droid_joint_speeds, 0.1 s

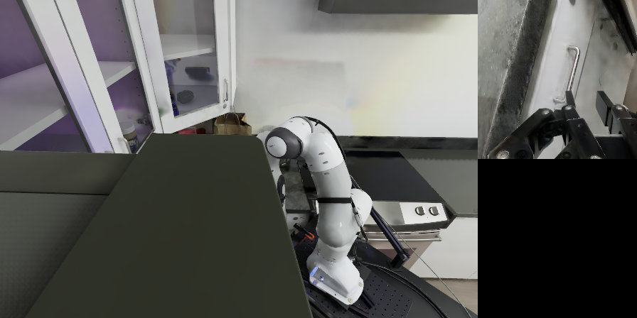R joints 2 34 11 -147 -94 128 51, 346 -47 -44, 17 -70 -69, -73 38 -56, 31. Camera -127 609 989, 59 -55 -59, -68 -73 0

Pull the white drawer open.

[0.06, 0.20, -0.06, 0.11, -0.14, -0.08, 0.04, 0.66]
